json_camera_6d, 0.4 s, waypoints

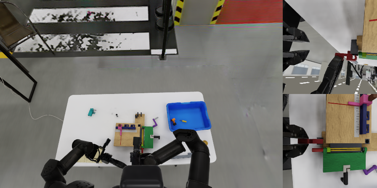R -25 433 1209, 4 25 97, 100 2 -4, 14. L -119 504 1189, 88 46 11, 35 -47 -81, 22. Camera 1339, -2 -49 -87
{"right": {"position": [-0.025, 0.433, 1.209], "rotation": [0.026, -0.969, 0.244, 0.999, 0.016, -0.041], "gripper": 0.014}, "left": {"position": [-0.119, 0.504, 1.189], "rotation": [0.323, -0.751, 0.576, 0.346, -0.473, -0.811], "gripper": 0.022}}

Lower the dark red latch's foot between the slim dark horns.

{"right": {"position": [-0.025, 0.444, 1.223], "rotation": [0.024, -0.969, 0.247, 0.999, 0.014, -0.043], "gripper": 0.000}, "left": {"position": [-0.119, 0.504, 1.188], "rotation": [0.323, -0.750, 0.577, 0.345, -0.475, -0.810], "gripper": 0.022}}
